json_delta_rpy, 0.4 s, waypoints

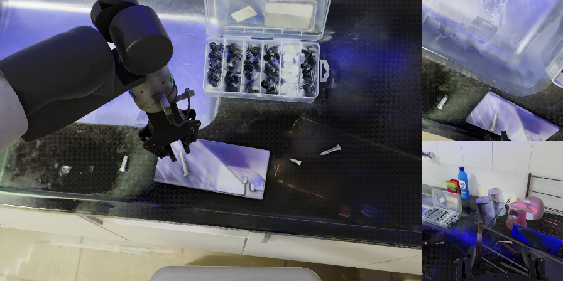R 258 -439 240, 90 33 -27, 34 -94 -1, 70. L 365 93 59, -29 -14 -95, 44 -90 0, 17. Camera 157 9 861, 27 4 -96, 2 -100 -4

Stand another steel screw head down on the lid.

{"left": {"position": {"x": -6.1, "y": -4.1, "z": -39.7}, "rotation": {"roll": -0.1, "pitch": 0.1, "yaw": 0.0}}}
